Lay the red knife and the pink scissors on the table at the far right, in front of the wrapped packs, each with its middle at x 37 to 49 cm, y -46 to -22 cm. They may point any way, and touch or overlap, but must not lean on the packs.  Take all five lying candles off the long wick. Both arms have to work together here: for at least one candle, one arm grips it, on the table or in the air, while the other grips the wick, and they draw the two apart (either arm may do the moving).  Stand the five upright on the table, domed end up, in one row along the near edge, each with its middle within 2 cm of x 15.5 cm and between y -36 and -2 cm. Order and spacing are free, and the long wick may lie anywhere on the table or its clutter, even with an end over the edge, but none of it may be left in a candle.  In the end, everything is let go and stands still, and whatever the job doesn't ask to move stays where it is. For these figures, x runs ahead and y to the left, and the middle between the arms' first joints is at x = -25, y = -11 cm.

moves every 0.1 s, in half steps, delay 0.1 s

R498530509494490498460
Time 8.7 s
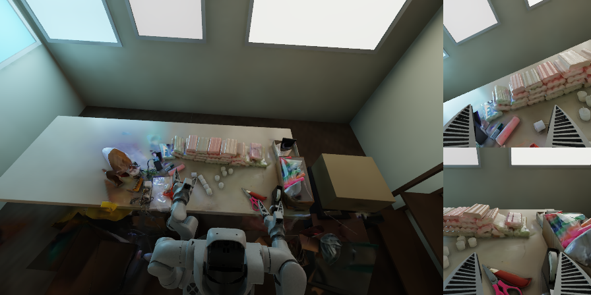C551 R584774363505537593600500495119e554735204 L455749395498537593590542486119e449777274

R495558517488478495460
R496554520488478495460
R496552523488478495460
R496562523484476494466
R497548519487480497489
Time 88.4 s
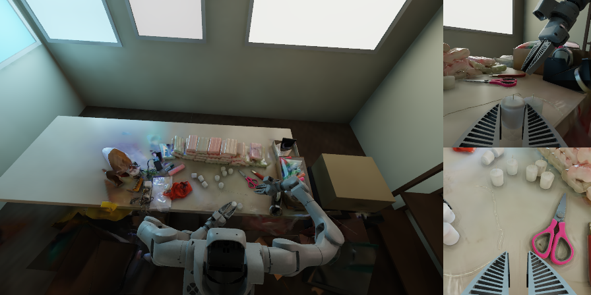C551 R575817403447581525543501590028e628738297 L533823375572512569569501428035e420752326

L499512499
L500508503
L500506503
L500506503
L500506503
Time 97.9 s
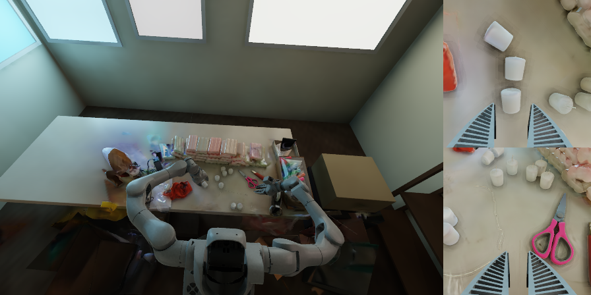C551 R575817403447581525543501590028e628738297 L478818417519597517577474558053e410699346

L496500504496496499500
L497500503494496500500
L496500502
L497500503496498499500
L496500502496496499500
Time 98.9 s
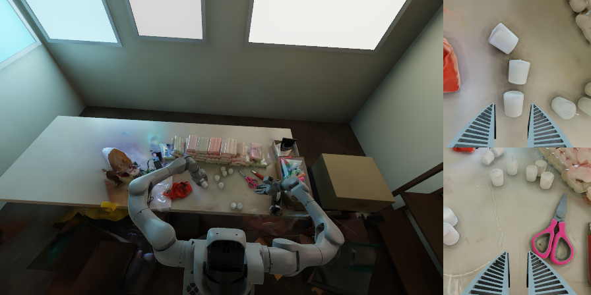C551 R575817403447581525543501590028e628738297 L477818418519597514575476561053e412698348

hold
hold
hold
hold
L501508501496500502500
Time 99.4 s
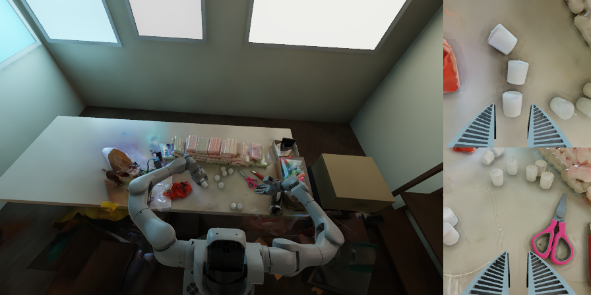C551 R575817403447581525543501590028e628738297 L477818419519597514575476562053e413698348

L503514503493500502500
L506518500493500502500
L504520496493500502500
L504518496495502503500
L504516496
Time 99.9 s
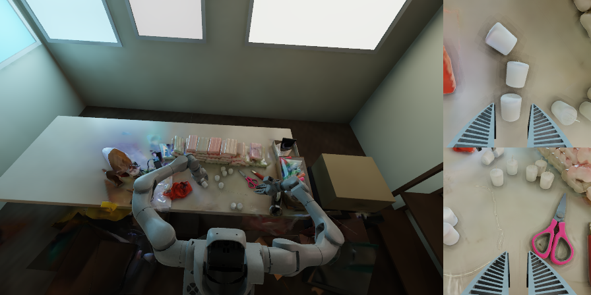C551 R575817403447581525543501590028e628738297 L478821420518598510575480563053e417700351

L502514494496502502500
L501514496
L502510494496500502500
L502510494
L503510497e500516497
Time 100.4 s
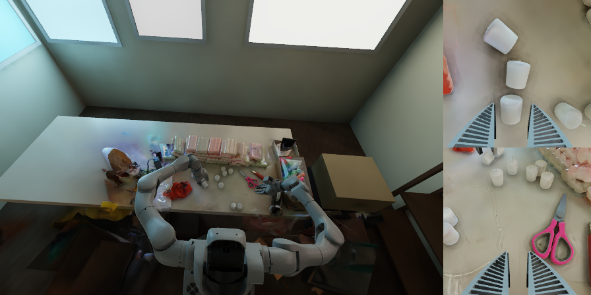C551 R575817403447581525543501590028e628738297 L478824420517598507575482564053e420701353

L501508496e497516497
L497516492
L497512495
L500508497
L499506499
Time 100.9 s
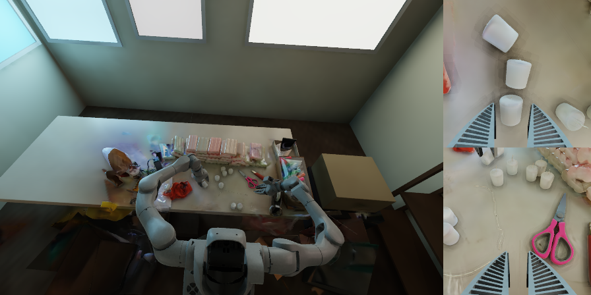C551 R575817403447581525543501590028e628738297 L479825420517598507575483564053e420703353

L500508500
L500508500
L500508497
L499508499
L499510499
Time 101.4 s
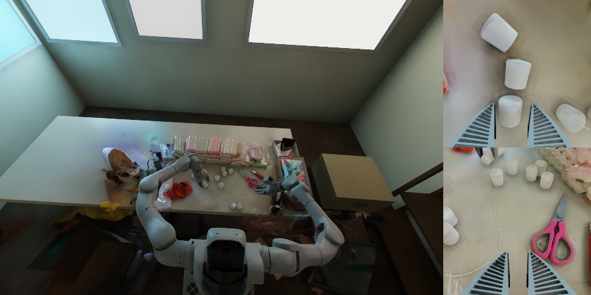C551 R575817403447581525543501590028e628738297 L479826420517598507575483564053e421704353

L499510499
L500510497
L500508497
L497504497500502500495e496510496
L497504497500502500495e496510496
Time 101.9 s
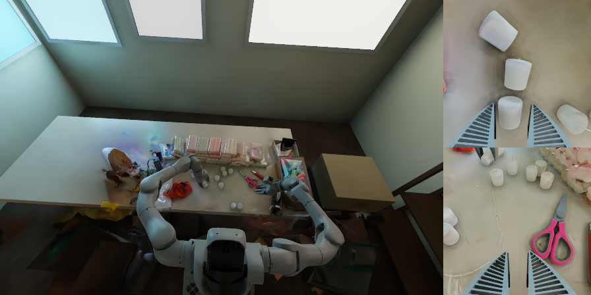C551 R575817403447581525543501590028e628738297 L480827420518598507575482564051e422705353

L494506495499502501490
L496502499500500500490
L499498501500500500490
L501498501500500500490
L501500501500500500490
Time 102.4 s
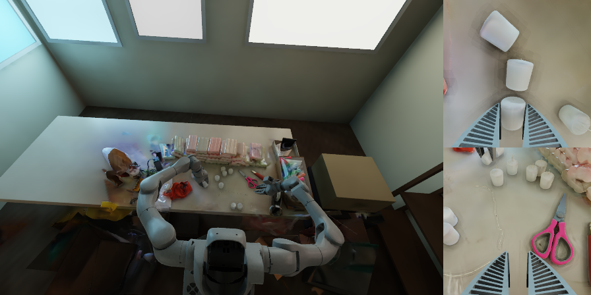C551 R575817403447581525543501590028e628738297 L479828420517598507575483564036e421705353

L500500500500500500490
L500500500500500500495
L500500500500500500495
L500500500500500500495
L500500500500500500505
